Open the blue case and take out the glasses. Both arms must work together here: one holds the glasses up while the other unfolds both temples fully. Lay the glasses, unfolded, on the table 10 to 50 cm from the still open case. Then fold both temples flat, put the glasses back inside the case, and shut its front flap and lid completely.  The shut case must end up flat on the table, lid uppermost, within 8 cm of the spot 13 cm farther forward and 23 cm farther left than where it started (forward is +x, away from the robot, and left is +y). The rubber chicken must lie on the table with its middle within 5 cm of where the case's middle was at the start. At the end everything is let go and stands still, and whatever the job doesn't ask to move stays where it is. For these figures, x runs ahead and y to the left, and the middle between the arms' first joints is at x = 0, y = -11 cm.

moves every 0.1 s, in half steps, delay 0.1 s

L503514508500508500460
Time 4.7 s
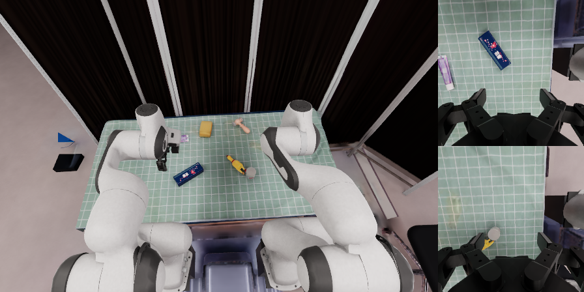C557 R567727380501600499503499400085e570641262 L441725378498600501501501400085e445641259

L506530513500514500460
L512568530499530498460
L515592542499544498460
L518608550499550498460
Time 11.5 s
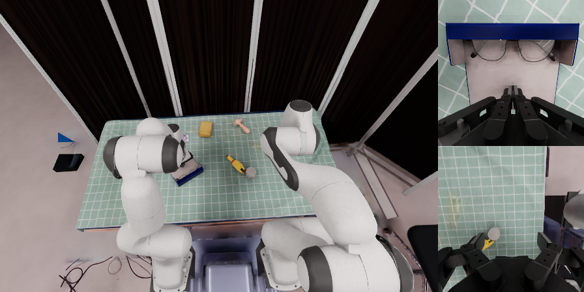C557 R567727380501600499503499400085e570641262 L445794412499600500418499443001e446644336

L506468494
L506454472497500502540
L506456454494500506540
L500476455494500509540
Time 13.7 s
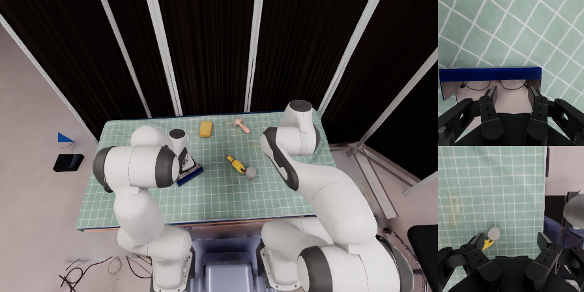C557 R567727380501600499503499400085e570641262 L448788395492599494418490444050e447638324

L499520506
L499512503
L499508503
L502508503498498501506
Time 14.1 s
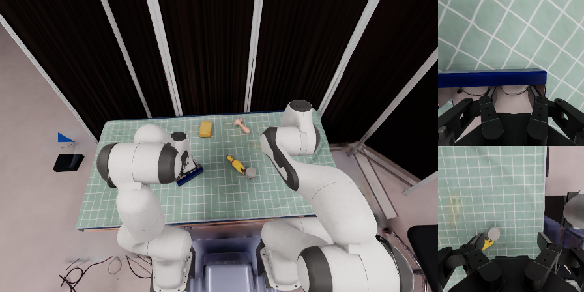C557 R567727380501600499503499400085e570641262 L448792395492599494418490444050e447639327

L505508504498498501506
L507504507500500500510
L509502506500500500506
L505504504500500500506
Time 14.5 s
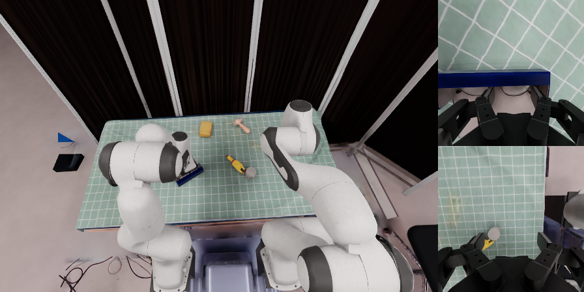C557 R567727380501600499503499400085e570641262 L449793395492599494418490443060e448640328

L505504504
L503504501500500500494
L502502499501500497493
L501502497504500495495
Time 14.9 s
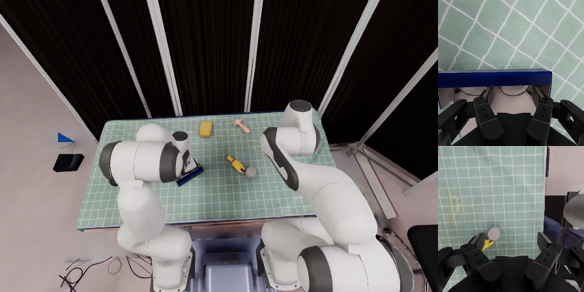C557 R567727380501600499503499400085e570641262 L449793396492599494418490443062e448640328

L500502496505500492500
L500506496507500488500
L501510497509500487500
L500510500506500491500
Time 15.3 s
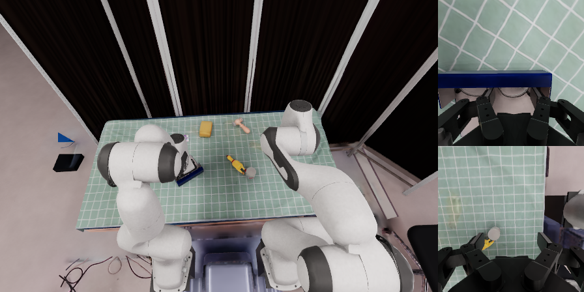C557 R567727380501600499503499400085e570641262 L449793395497600498418497443056e447640328

L502508499
L505502504499500498460
L501500502500500500460
L500502500500500500460
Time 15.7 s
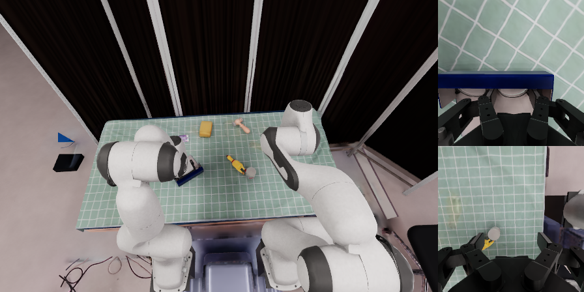C557 R567727380501600499503499400085e570641262 L449794395500600500418500443052e446640329

L500502500500500500460
L500502500500500500460
L500502500500500500460
R501514523494518506500 L493498504
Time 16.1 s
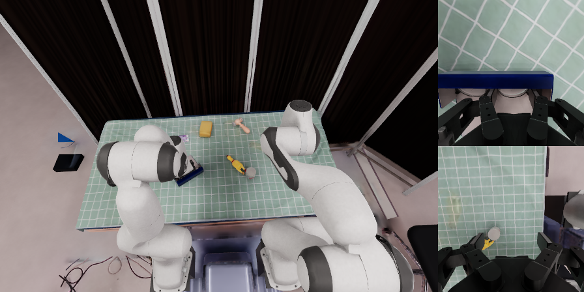C557 R567727380501600499503499400085e570641262 L449794395500600500418500443051e446640329

R502526548490538511500 L488496510
R505536571485546514500 L479492523
R502534570485546514500 L476490529
R498528563486546516500 L483460525
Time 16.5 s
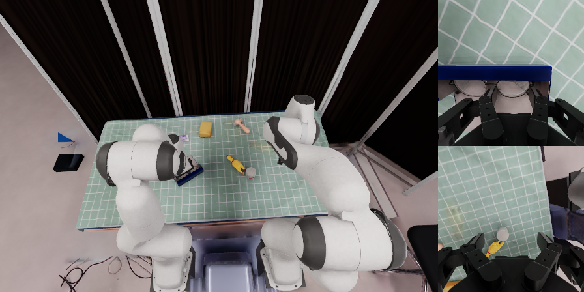C557 R567732388494600494480493402085e569636276 L447794397500600500418500443051e446640329

R500530564488546515500 L486432516
R501534565487546513500 L512420511497496495490
R500534567485546514500 L532432513494492490490
R499530565486546516500 L574468527487486480490
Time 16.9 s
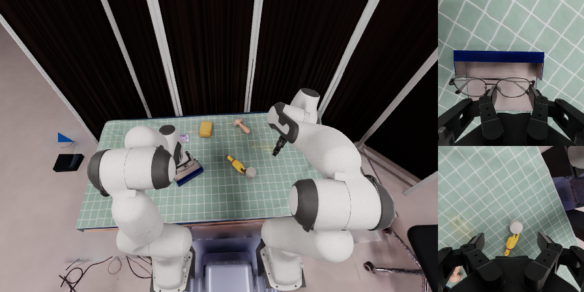C557 R567738400481597489449480416085e569633296 L445783401501600500419500442051e444637321

R503530564488546515500 L601488535482482471490
R503532564487546513500 L613496540480480468490
R499534565485546514500 L610496542481478470490
R500534567486546516500 L606492539483478470490
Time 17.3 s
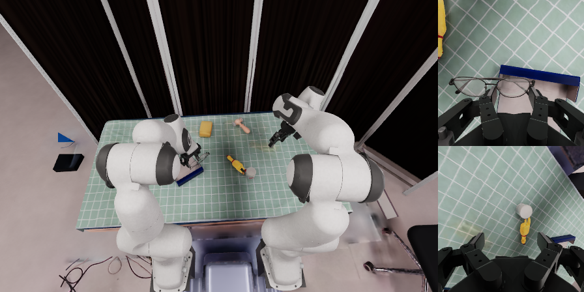C557 R567745413467594489427467440085e571634313 L463779407518598490428506431051e447639326

R502534567488546515500 L610492539482478469490
R501532565487546513500 L610494539482478469490
R500532567487546513500 L610492542482480469490
R501534565488546515500 L610490542483480470490
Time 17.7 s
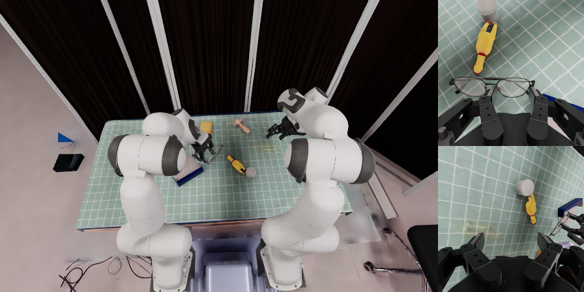C557 R567753428453588494415453476085e573639329 L487779416544588482444510418051e449646338

R502534563488546515500 L608490540482478469490
R493538552490540514500 L607492541482478469490
R485538547490536511500 L607492541482478469490
R477542531494520506500 L610490542483478470490
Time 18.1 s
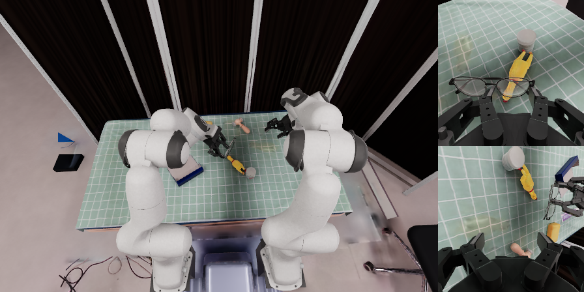C557 R567760439444583503418444508085e575644339 L509778424564574480461509408051e451653348

R473544524 L611490541483478470490
R467544516 L607490541483480470490
R467546512 L601490540483480470490
R473538506 L584490534487484475490
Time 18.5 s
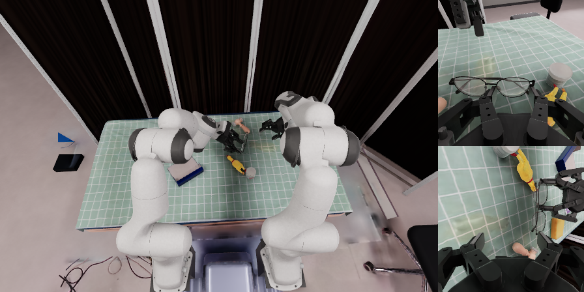C557 R562767443443582505419443513085e574647345 L529777430579559482476504403051e452662356

R479532504 L569490527490486480490
R485520502 L543490520494490487490
R491514501 L530492514497494492490
R497506502 L513492506
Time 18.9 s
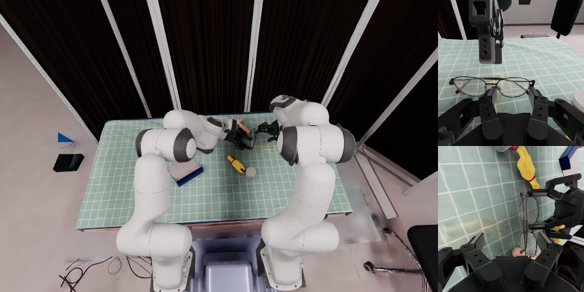C557 R557774444443582505419443513085e573650348 L544777436588545487487498401051e454670362

L507492503
L503494501
L503494501
L503494501
L503494501
L502494499
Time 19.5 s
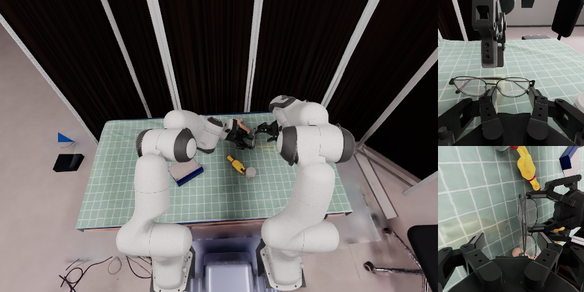C557 R556774444443582505419443513085e573650349 L544777437589544488487498401051e454670363

L502496499
hold
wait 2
R499510498
R496520498501500497500
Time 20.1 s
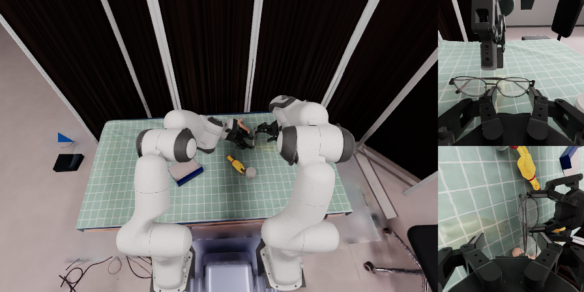C557 R556775444443582505419443513085e573650349 L545776437589544488487498401051e454670362

R496526498
R495522496
R501516497
R503514498
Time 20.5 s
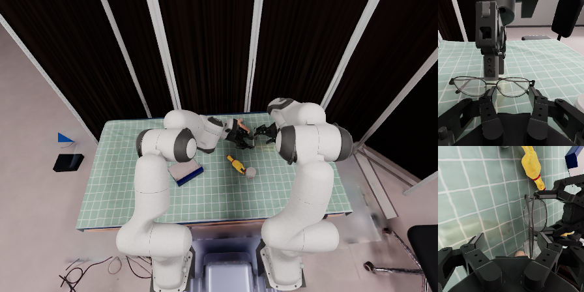C557 R556779443444582505418444513085e572652351 L545776437589544488487498401051e454670362

R509512499
R513510499
R530506495
R544506491
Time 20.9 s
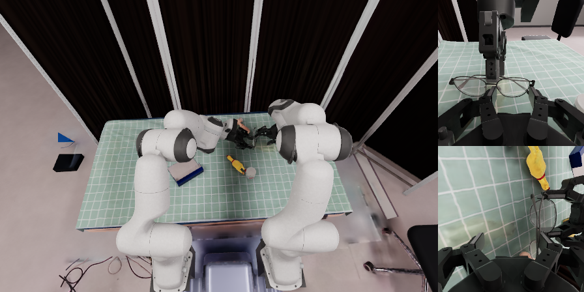C557 R558782443444583506418444513085e573652352 L545776437589544488487498401051e454670362

R551506479
R551504472
R531502456
R517498444
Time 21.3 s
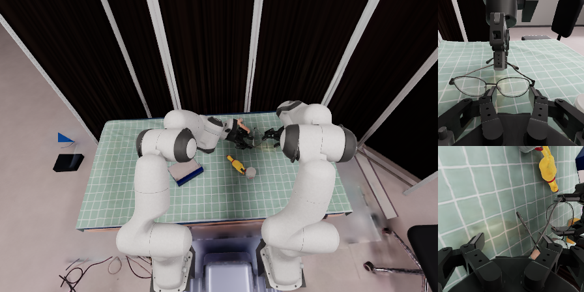C557 R568783439444582506419443513085e576652351 L545776437589544488487498401051e454670362

R502496440
R499498446
R498498463
R497498476
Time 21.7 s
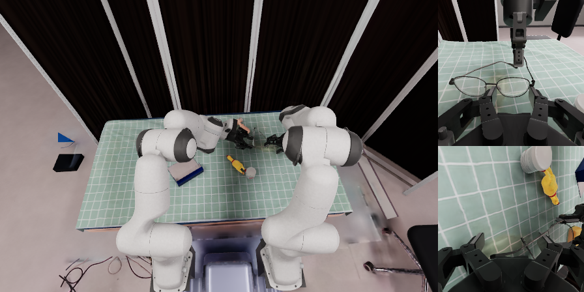C557 R569783429444582505419444513085e576648346 L545776437589544488487498401051e454670362

R498496489
R500498496
R501498521
R505500544
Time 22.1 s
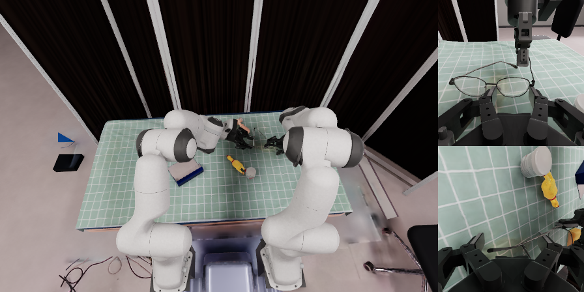C557 R569783428444583506418444513085e576648345 L545776437589544488487498401051e454670362

R508502568
R510504572
R508502550
R508500542
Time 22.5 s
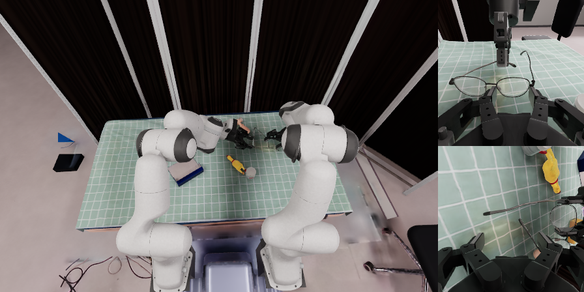C557 R570783439444582506419443513085e577652351 L545776437589544488487498401051e454670362

R508500538
R509500544
R506500532
R505500523
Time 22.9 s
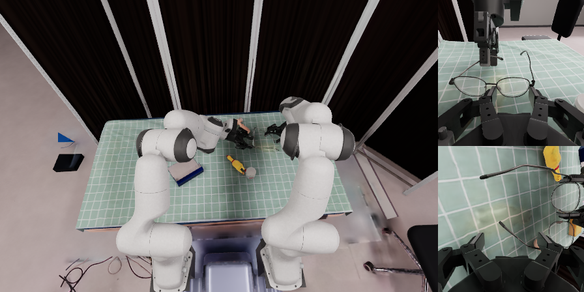C557 R571783449444582506419443513085e578657356 L545776437589544488487498401051e454670362

R505500518
R505500518
R504502514
R504498514
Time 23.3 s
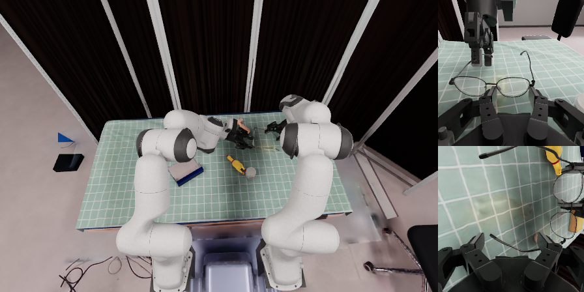C557 R572783453444582506419443513085e578660358 L545776437589544488487498401051e454670362

R503498512
R503500512
R504500510
R503500505
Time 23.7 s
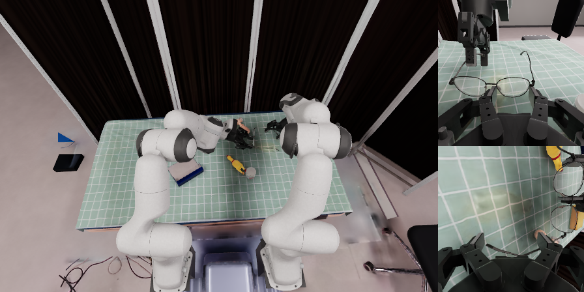C557 R572783456444582506419443513085e579661360 L545776437589544488487498401051e454670362

hold
hold
hold
R503498493
R501496487
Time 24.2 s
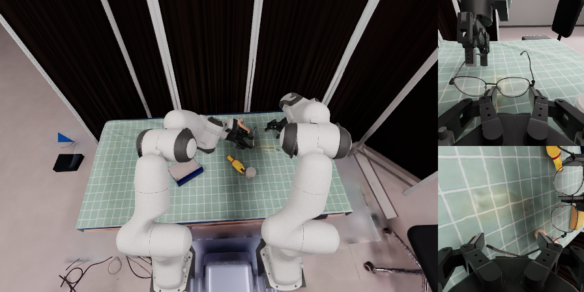C557 R572784456444582505419443513085e579662360 L545776437589544488487498401051e454670362

R500492469
R497486454
R502464447
R509444447
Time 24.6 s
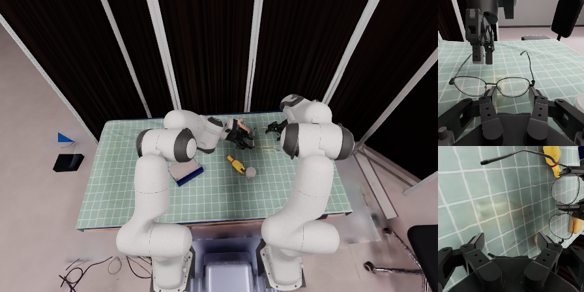C557 R573782450444583505418444513085e578657356 L545776437589544487487498401051e454670363

R508434445501500497460 L500520500
R505440440501498497460 L498542501
R483464433498498489460 L499562503499500503490
R467484426495500482460 L500560504
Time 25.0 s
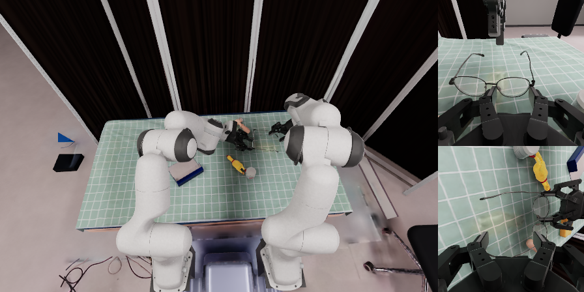C557 R574770441445583506418444513072e577648346 L544779436589544487487498401051e454672363

R452498421495500477460 L502546503
R452498424496500479460 L501536502499500503490
R469498437498500485460 L499526503
R477498448499500487468 L502516503
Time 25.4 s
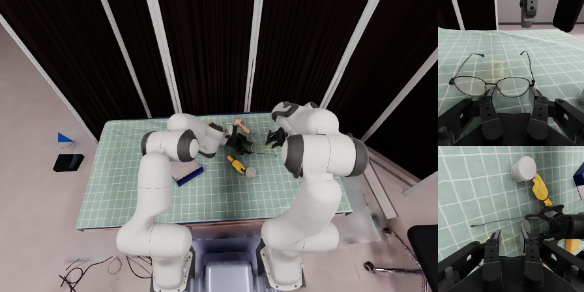C557 R566768426457590503411457514027e572640332 L544790437588546487487497401051e455678367

R483500466499500491478 L504508502
R488500477498498494488 L501504502
R495500489
R501500494
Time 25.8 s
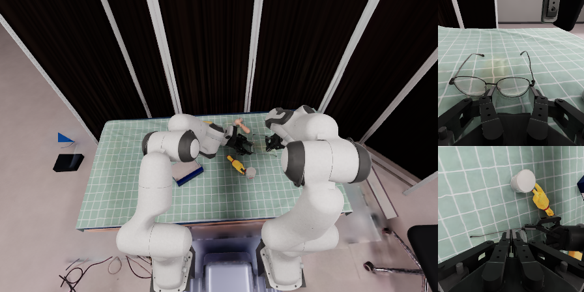C557 R563768420462593502408462514001e570637326 L545791437588546487487497401051e455680367

R500500496
R500500496
R500500496
hold
hold
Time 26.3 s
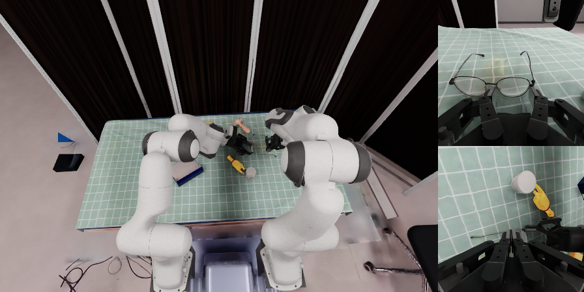C557 R563768419462593502408462514001e570637326 L545792437588546487487497401051e455680367

hold
L500504500
L500508500
L500510500
L500510500
L500510500
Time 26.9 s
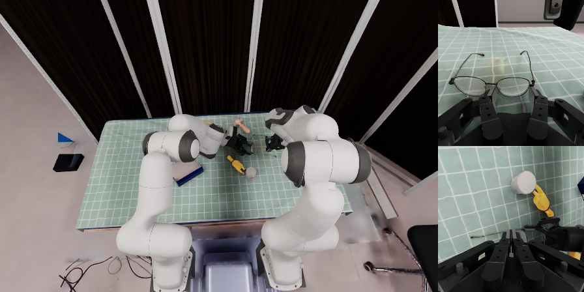C557 R563768419462593502408462514001e570637326 L545793437588546487487497401051e455680368

L500512500
L500500500
hold
hold
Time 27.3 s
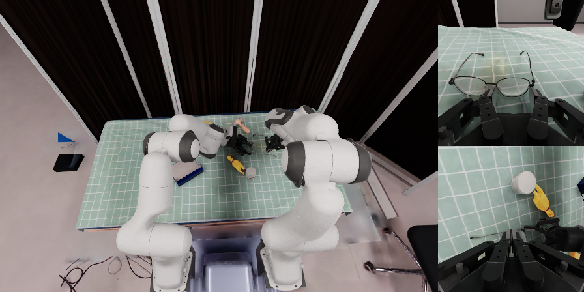C557 R563768419462593502408462514001e570637326 L545793437588546487487497401051e455681368

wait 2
L499500498500500500514
L500500500500500500507
L500500500500500500507
hold
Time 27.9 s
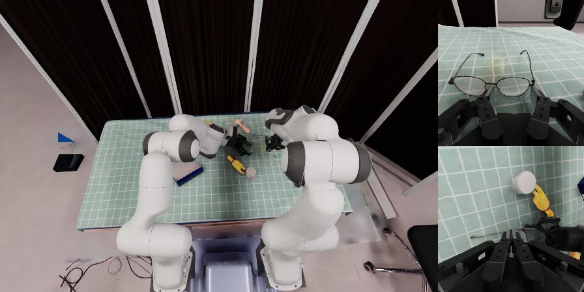C557 R563768419462593502408462514001e570637326 L545793437588546487487497401057e456681368

hold
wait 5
R500516500 L498498501
R497530499 L496498500
R496546500 L482492502
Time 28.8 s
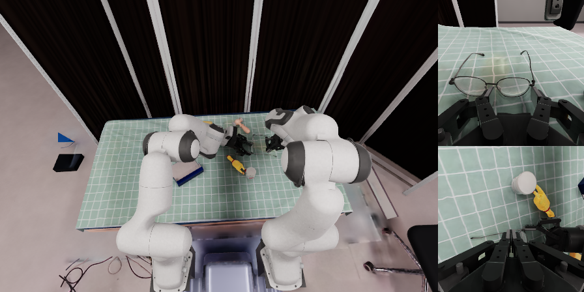C557 R563769419462593501408463514001e570638327 L545793437588546487487497401058e455680368

R495548503 L472486504
R495540503 L464482504
R495534503 L466482503
R496520505 L483492499
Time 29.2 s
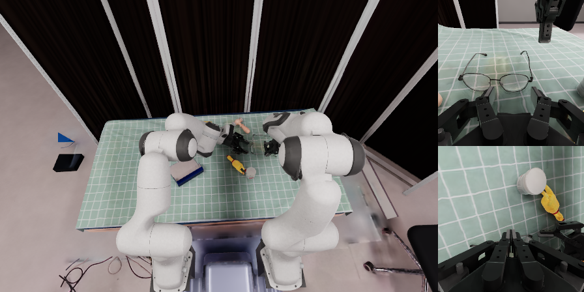C557 R562778418463593501408463514001e570640333 L539790438588546487487497401058e453678367

R498514504 L494498499
R500504504 L503502498
R499502503
R499502503
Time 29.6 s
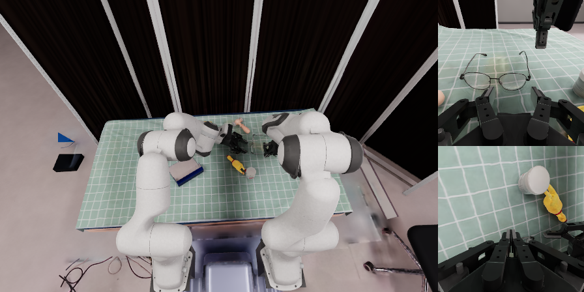C557 R562780419462593501408463514001e570641334 L538789438588546487487497401058e452677367

R499502503
R499502503
R499502503
hold
hold
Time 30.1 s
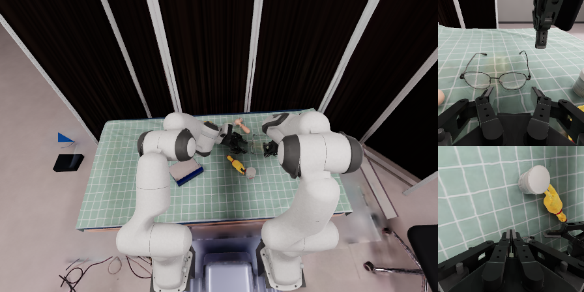C557 R562780419462593502408462514001e570641335 L538789438588546487487497401058e452677367

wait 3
L511508498
L518514495
L518512495
L515508498
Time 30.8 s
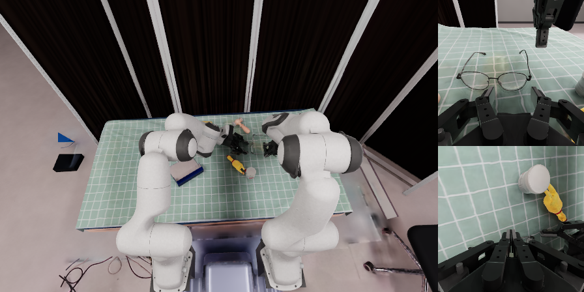C557 R562780419462593502408462514001e570641335 L540791437588546487487497401058e453678367

L510504501
L513508499
L511506498
L509502499
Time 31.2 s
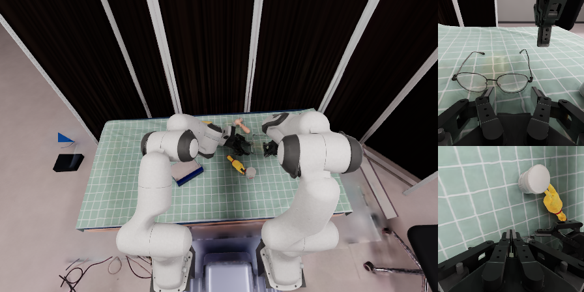C557 R562780419462593502408462514001e570641335 L542793437588546487487497401058e454680368

L509502499
L513506499
L512506500
L504502502
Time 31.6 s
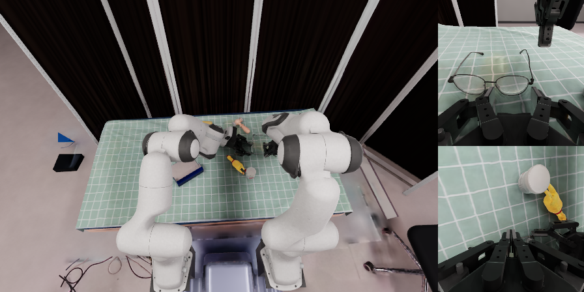C557 R562780419462593502408462514001e570641335 L544793437588546487487497401058e455681368

hold
L499498498499500498460
L501498497499500498460
L499498498500500500460
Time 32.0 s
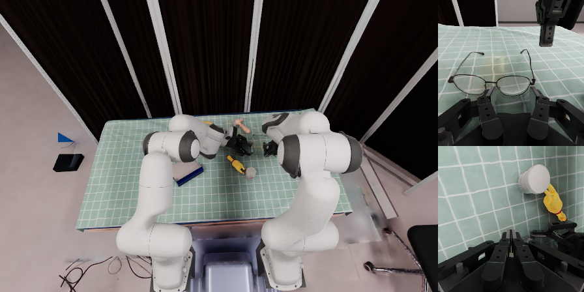C557 R562780419462593502408462514001e570641335 L545794437588546487487497401054e456681368

L500500500500500500460
L500500500500500500460
L500500500500500500460
L500500500
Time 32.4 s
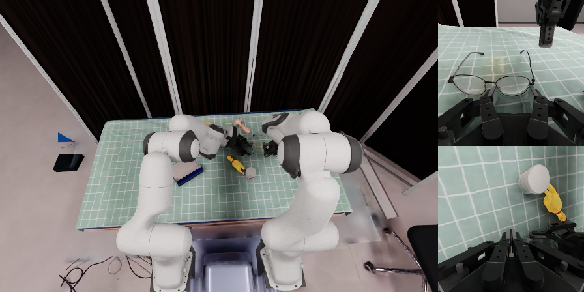C557 R562780419462593502408462514001e570641335 L545793437588546487487497401049e455680368

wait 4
L497480499
L497462499
L497448499
L498450497497502499490
L498476497
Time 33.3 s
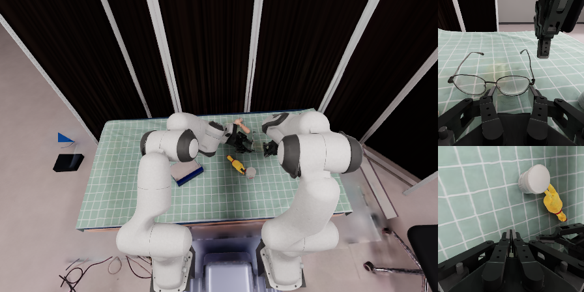C557 R562780419462593502408462514001e570641335 L544786437588546487487497401049e455676366

L499494498
R502500511 L499504498
R501500521
R504502543
